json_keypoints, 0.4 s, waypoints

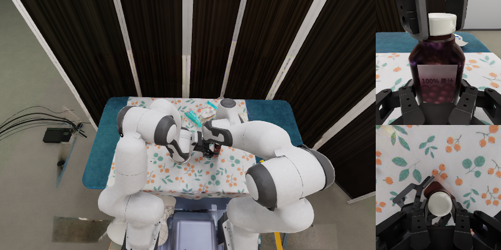R 410 -118 172, -2 -1 -100, -71 -70 2, 37. L 412 -124 74, 5 -94 -32, -100 -5 0, 57. Camera -169 35 1176, 56 2 -83, 6 -100 2
{"right": {"points": [411.6, -117.7, 291.6, 429.8, -98.6, 171.2, 389.5, -138.2, 172.1]}, "left": {"points": [406.2, -10.9, 112.9, 373.2, -126.2, 73.9, 450.5, -122.3, 74.0]}}

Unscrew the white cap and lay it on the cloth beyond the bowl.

{"right": {"points": [413.5, -120.3, 304.6, 420.5, -113.1, 184.6, 406.3, -127.7, 184.6]}, "left": {"points": [405.4, -9.1, 112.2, 392.3, -122.4, 70.5, 429.9, -120.4, 70.4]}}
